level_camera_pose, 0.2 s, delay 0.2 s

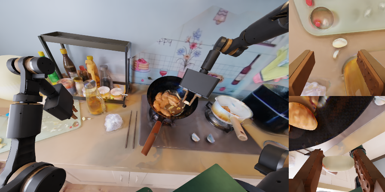R 256 314 357, -24 91 -34, 72 -7 -69, 26. L -307 440 326, 18 97 15, -42 -6 91, 37. Base. Head -24 42. Camera 513, 8 64 76, 99 -12 0
R564578339476591466572493431026 L423610331518597515458494591037 B500500500 E500500

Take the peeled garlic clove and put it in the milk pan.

R593577345479593469567491427021 L425615335519598509455500589042 B500500499
